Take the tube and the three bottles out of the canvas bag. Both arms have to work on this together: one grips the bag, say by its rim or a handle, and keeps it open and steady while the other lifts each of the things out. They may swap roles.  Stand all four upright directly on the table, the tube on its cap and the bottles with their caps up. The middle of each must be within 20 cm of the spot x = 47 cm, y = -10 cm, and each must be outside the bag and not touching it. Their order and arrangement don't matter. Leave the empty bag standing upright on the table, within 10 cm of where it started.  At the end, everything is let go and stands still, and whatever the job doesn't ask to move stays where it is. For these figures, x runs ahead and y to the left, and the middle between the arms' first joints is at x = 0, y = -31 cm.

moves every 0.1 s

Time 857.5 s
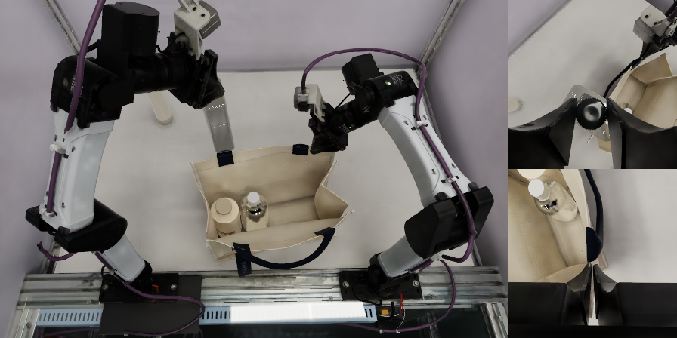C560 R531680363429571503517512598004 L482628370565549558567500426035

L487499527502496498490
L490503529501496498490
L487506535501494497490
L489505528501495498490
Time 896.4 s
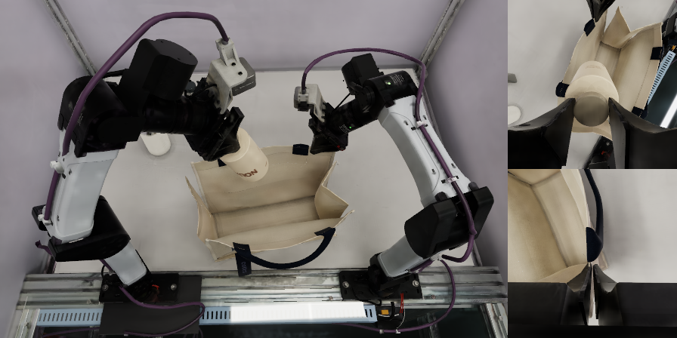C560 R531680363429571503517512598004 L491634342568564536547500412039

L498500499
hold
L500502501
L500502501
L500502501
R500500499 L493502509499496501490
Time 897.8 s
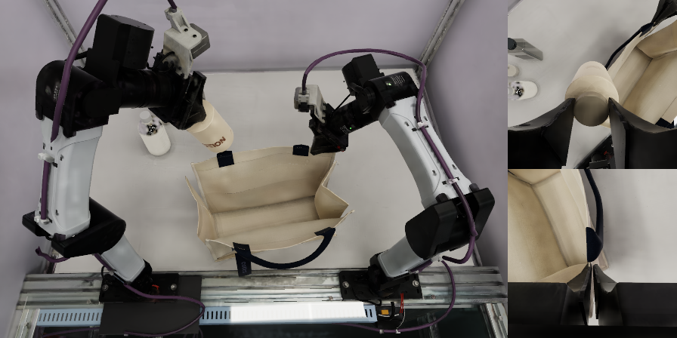C560 R531679363429570503517512598004 L474635360555565553570499429039

R501500497502500500496 L481502521501493500490
R501499497 L482504524501492500490
R501499497 L478507531500490500490
L482505525501492501490
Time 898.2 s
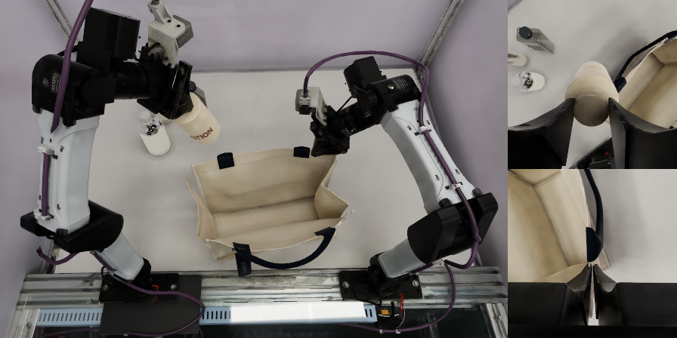C560 R531679361429570504517511598004 L466637367548566558578498438039

L486510525500493501490
R500501500502500499496 L490518527498493502490
R500501499 L488527533496491503490
L488519526498492502490
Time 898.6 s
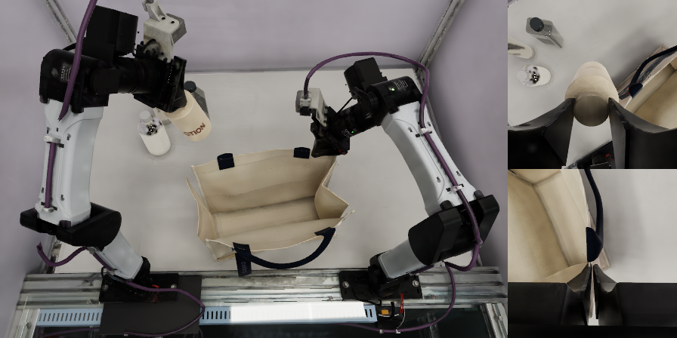C560 R531679360429570505517510598004 L460643375541570559584497446039

R501500500 L490520525498492503490
R501501500 L492524525498493503490
R501501499502500499496 L492532529495491503490
L491527523496492503490
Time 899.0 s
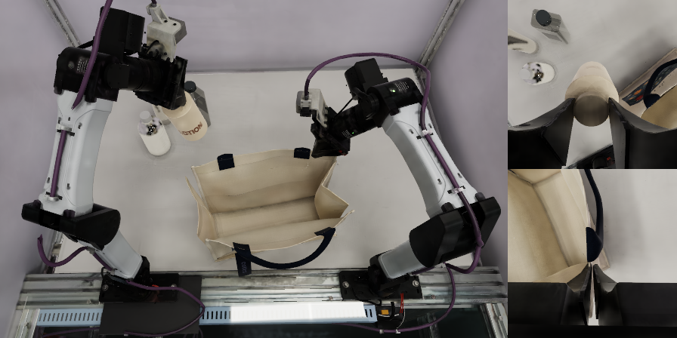C560 R531679360429570505516510598004 L458650380536572559587497450039

R501500498 L490526523496491503490
L492530526495491504490
R501501499 L491539530493490504490
L492534524493492504490
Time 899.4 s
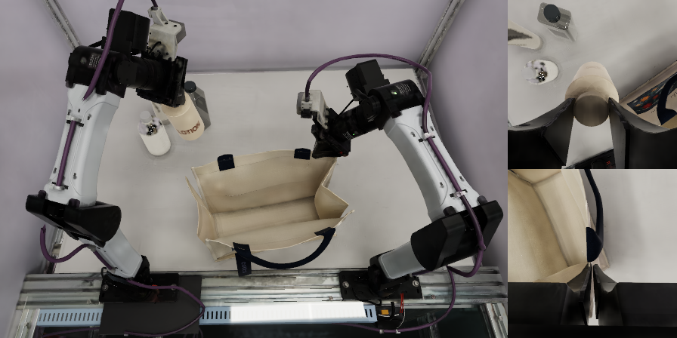C560 R531679359429570506516509598004 L455658387530576558590497457039

R501501498501500498496 L490537524492491505490
R501501498 L490536523492491505490
R501501497502500498496 L489540526492490505490
R501502498 L490535520493492505490
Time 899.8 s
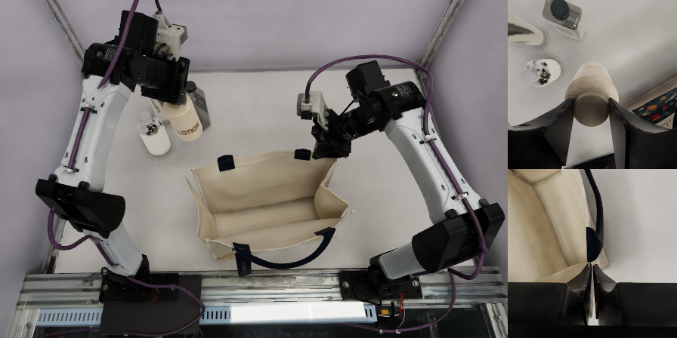C560 R532679359429570507516507598004 L453667395524580555593497464039

R501502498 L490540518492492505490
R501501498 L490541516492492505490
R501502498501501498496 L490543516492492504490
R501502497 L490549516492492505490
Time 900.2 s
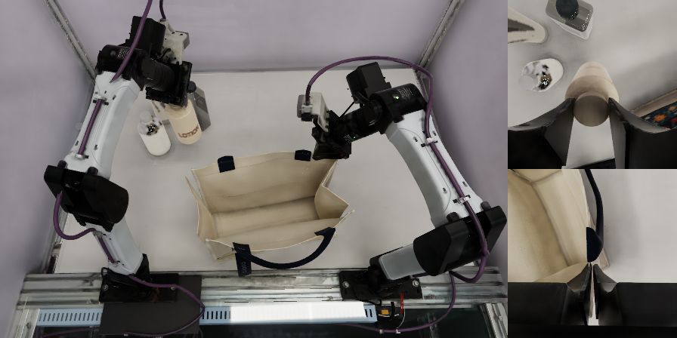C560 R532679358429570507516506598004 L451677400520583552595497469039

R502501497 L490553515492492505490
R501501498501501498496 L492547511493493505490
R501501498 L493544509495495504490
R501501498 L494540507496496503490
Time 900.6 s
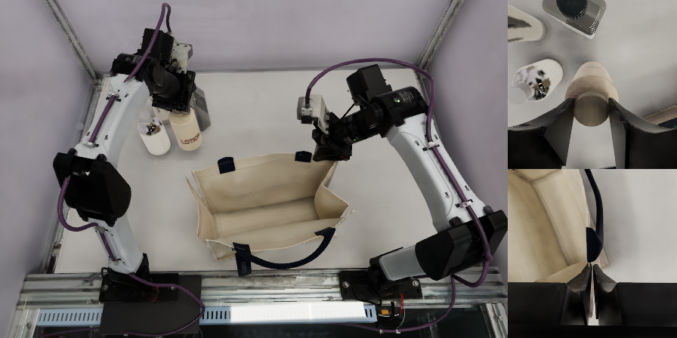C560 R532679357429570508516505599004 L450689404516586549596498473039

R501501498 L494537504497496503490
L494531502497496503490
R501501499501500499496 L494526501497497503490
R501501499 L495523499497497503490
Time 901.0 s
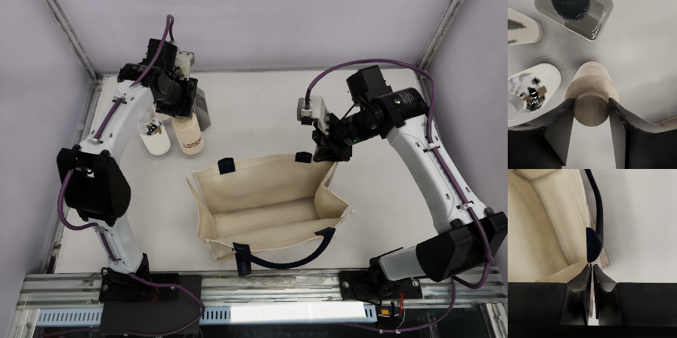C560 R532679357429570509516504599004 L450697406516585550596498474039

R501501499 L495522498497497503490
R501501499 L494523496496497503490
L494521494495498503490
L494520494495498503490
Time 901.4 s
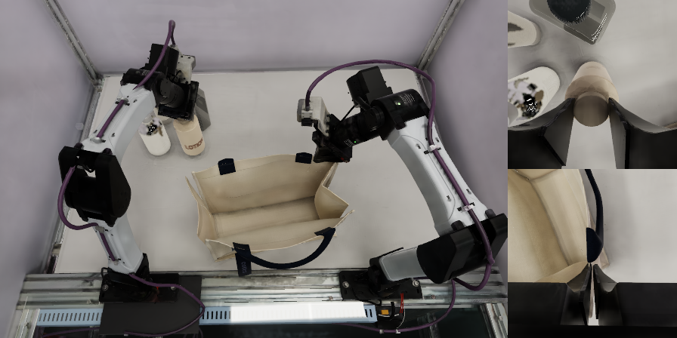C560 R532679356430570509516504599004 L450700407516585550597498474039

L494519494495498503490
R501500499 L494519494495498503490
L493518493495498504490
L493516493495498504490
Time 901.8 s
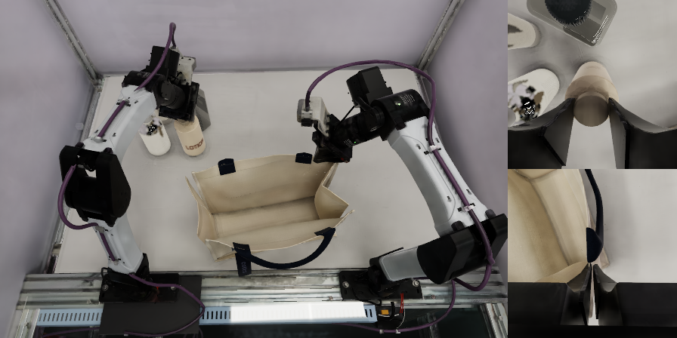C560 R532679356430571509516504599004 L450702407516585551597498474039

L493514492495498504490
L493513492495498504490
L493513491494498503490
L493513491494498503490
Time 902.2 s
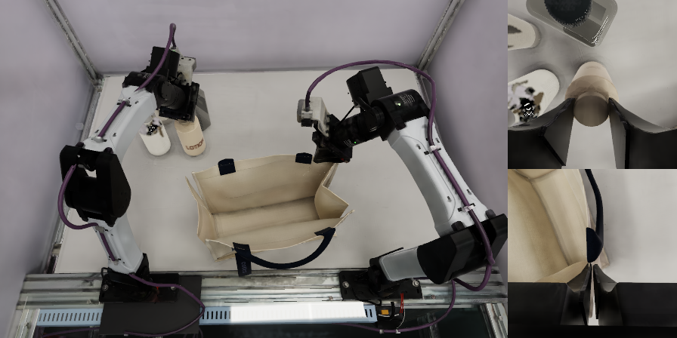C560 R532679356430571509516504599004 L450702407516585551597498474039

L494512491494498503490
L495511492495498503490
L496508493495499502490
L498505494497499501490
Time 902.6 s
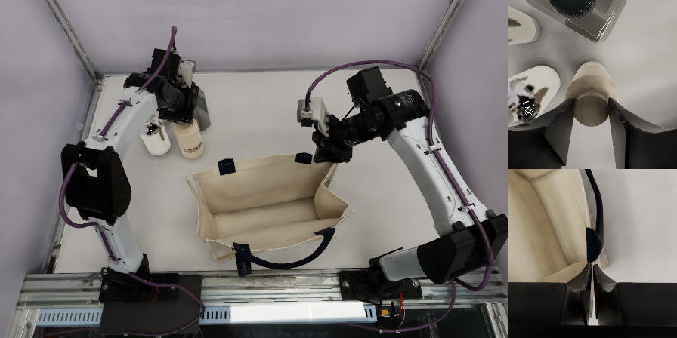C560 R532679356430571509516504599004 L449704406513586549597499476039

L499503495
L499503495
L499503495
L499503495
L499503495
L499503495
L499503495
L499502496
L499503496
L499502496
L499502496
L499502496
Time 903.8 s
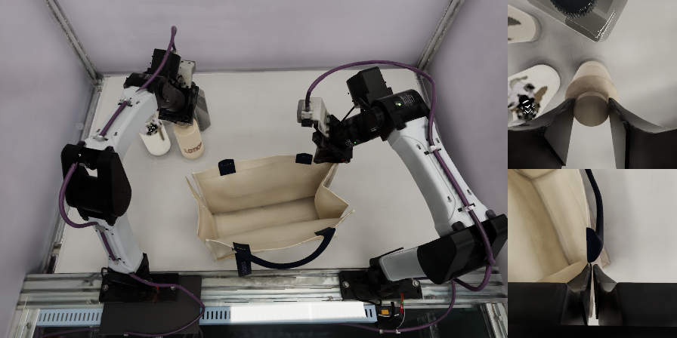C560 R532679356430571509516504599004 L449704406513586549597499476039

L499502496
L499502496
L499502496
L499502497
L499502497
L499502497
L499502497
L499502498
L500502498
L500502498
L500502499
L500502499
L500502499
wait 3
R500500501501500500531 L500501500499500500527
R500500501501500500531 L500501500499500500527
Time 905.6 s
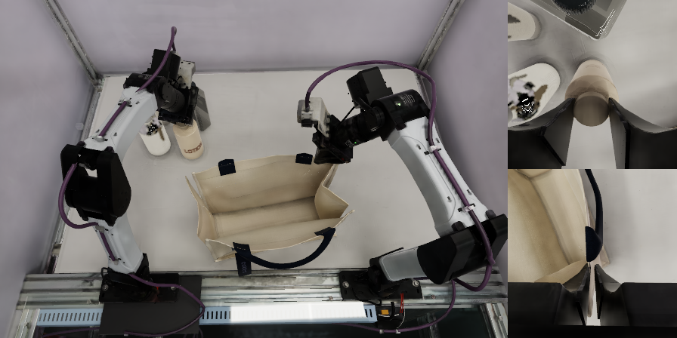C560 R533679356431572509517504598020 L448705404512588546597499476051

R499500500500500500526 L500501500500500500526
R497497500 L503496510504501499500
R496496500 L505493515507501498500
R496496500 L505492516507501498500
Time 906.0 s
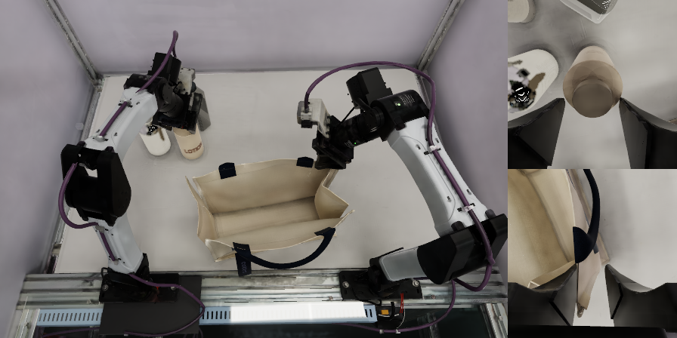C560 R533680356432573510517503598034 L448707401511590542597499477065

R496496500 L505492516507501498500
R496487500 L504485513507500498500
R496477499501499503500 L503479510506500498500
R497459498502500503500 L502467504505500499500
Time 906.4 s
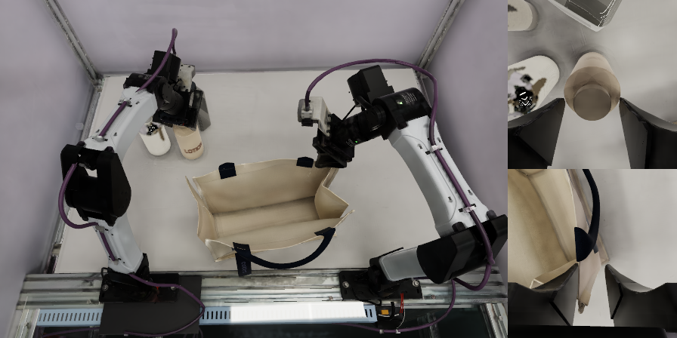C560 R533676356432572511517502598034 L448704404512588546597499476065

R498447497502501503500 L500456497504500499500
R504456495501507503500 L497452487504500499500
R509472492499513504500 L494451478504500499500
R511490491496514504500 L493459475503500499500
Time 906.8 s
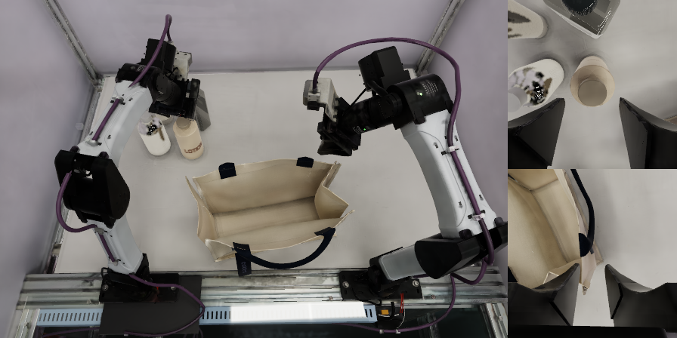C560 R533664356430569516520498598034 L448695404513586549597499476065

R513493493497516504500 L493454472508500498500
R515495499499518504500 L493454472512500497500
R514497503500517504500 L493460473512500497500
R513497506502517504500 L494467476511500497500
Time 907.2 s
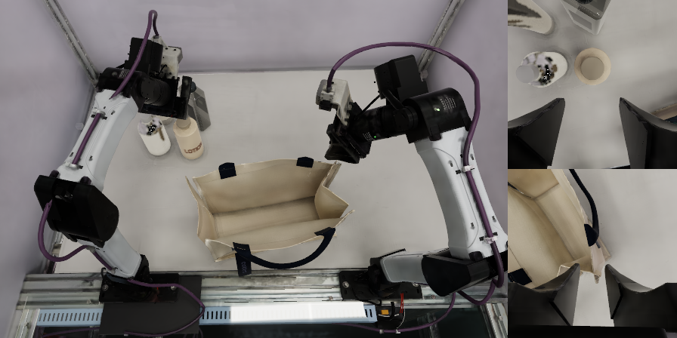C560 R537662352430567525535502594034 L447682396515580558597499476065

R511496509503516503500 L496474484510500497500
R510496510503514503500 L497482488508500498500
R509496511503513502500 L497486489507500498500
R508497511502511502500 L498486491507500498500
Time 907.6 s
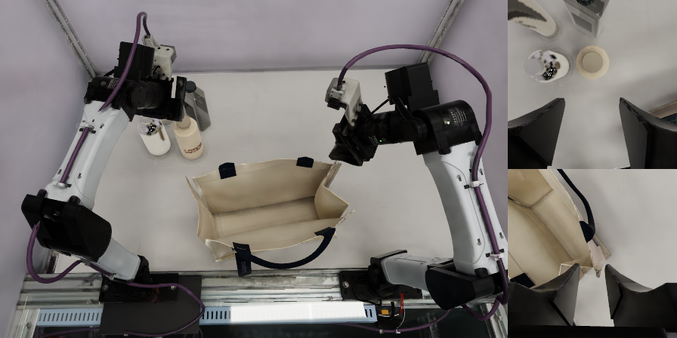C560 R539661352431564533545503589034 L446677393516576563597499476065

R507498510502510501500 L498486491507500498500
R507498510503509501500 L498486492506500498500
R507498510503509501500 L498486493506500498500
R508497510503509501500 L498487493506500498500
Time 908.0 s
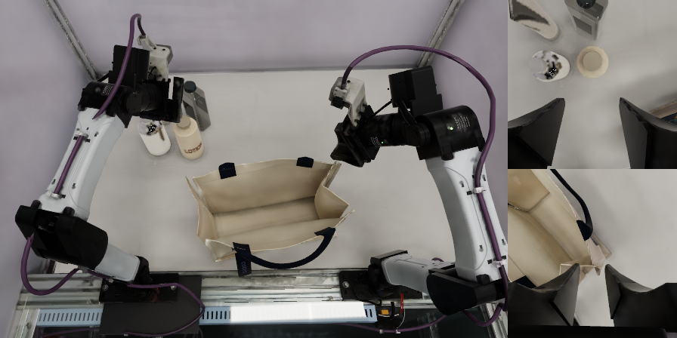C560 R540660352432563536549503587034 L446675391517573566597499476065

R507497510503508501500 L498489493505500499500
R506498510503506500500 L498491494504500499500
R505499510502505500500 L499492496503500499500
R504499510502504499500 L499495497
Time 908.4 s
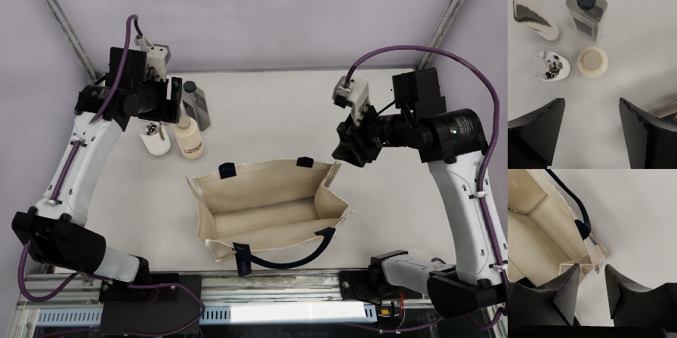C560 R541660352432563539552503585034 L445673390517571568597500476065

R504500510502504499500 L499496498
R503499510503504499500 L499496497
R503499509502503500500 L499496497
R502500507 L499496498
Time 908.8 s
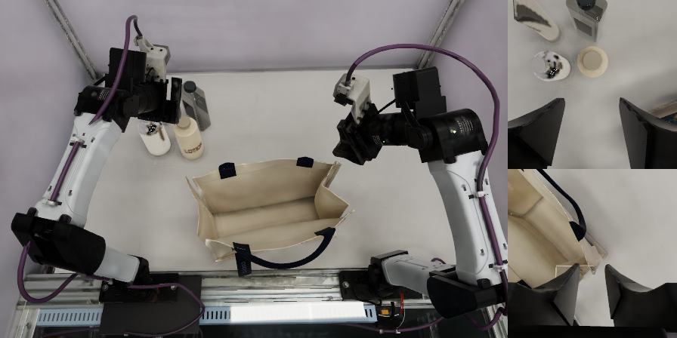C560 R542659354434562542554502584034 L445673390517571569597500476065

R501500504 L500496499
R500501502 L500498500
hold
R499502500
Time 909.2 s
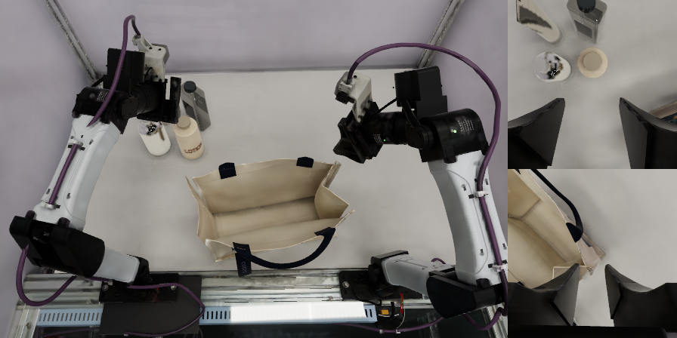C560 R542659355434562543555501583034 L445672389517570570597500476065

R499502500
hold
hold
hold
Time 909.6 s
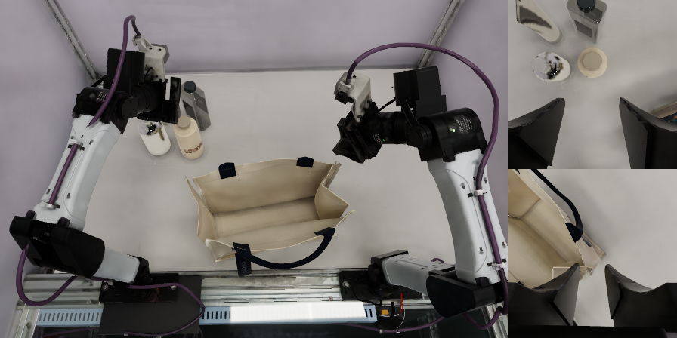C560 R542660355434562542555502583034 L445672389517570570597500476065

hold
hold
hold
hold
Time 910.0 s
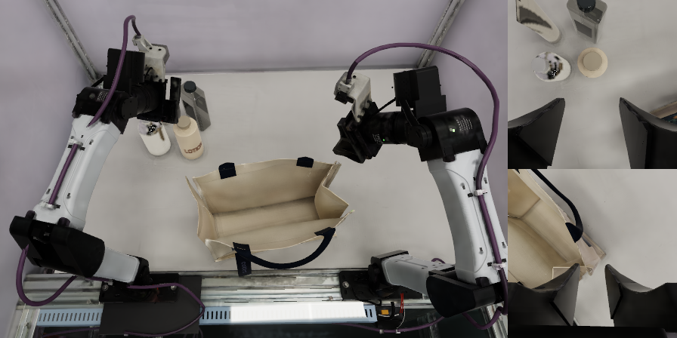C560 R542660355434562542555502583034 L445672389517570570597500476065

hold
hold
hold
hold
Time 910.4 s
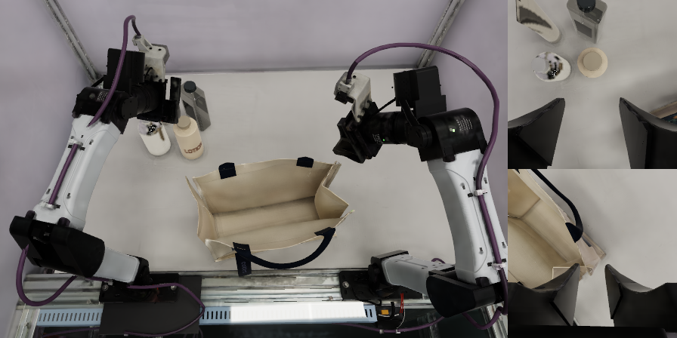C560 R542660355434562542555502583034 L445672389517570570597500476065

hold
hold
hold
hold
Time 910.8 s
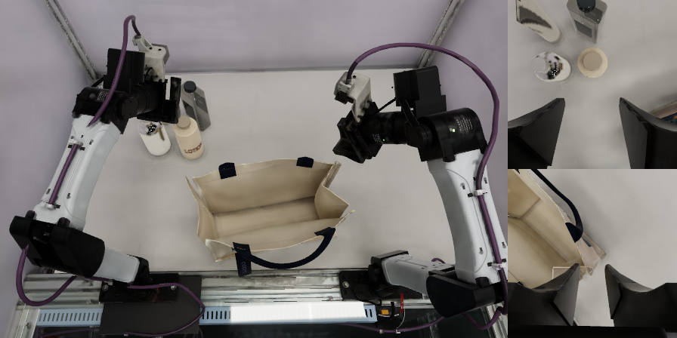C560 R542660355434562542555502583034 L445672389517570570597500476065

done
